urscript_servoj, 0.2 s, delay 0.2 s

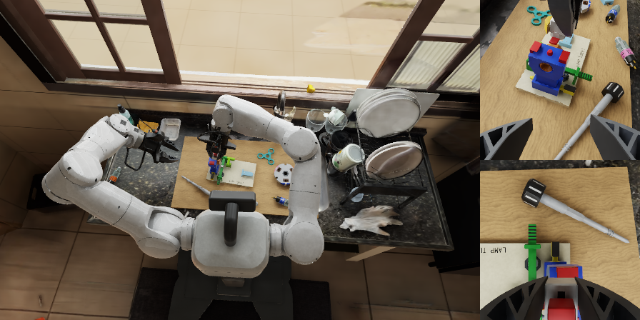R joints 20 -86 -22 -70 40 -27 77, 378 101 187, -28 19 -94, 14 98 16, 22. L joints 108 47 -75 -100 -91 -16 -64, 357 260 219, 6 -70 -71, -97 -21 12, 56. Camera -178 -25 1209, 47 2 -88, 6 -100 1
servoj([0.3406, -1.4938, -0.3779, -1.2232, 0.6966, -0.4682, 1.3496]) # right
rq_move(194) # right
servoj([1.8838, 0.8287, -1.3133, -1.7485, -1.5963, -0.2755, -1.1209]) # left
rq_move(97) # left

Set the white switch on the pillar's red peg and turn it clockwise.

servoj([0.3809, -1.6192, -0.4715, -1.1133, 0.7805, -0.5007, 1.3863]) # right
rq_move(255) # right
servoj([1.8838, 0.8297, -1.3130, -1.7469, -1.5963, -0.2752, -1.1206]) # left
rq_move(95) # left
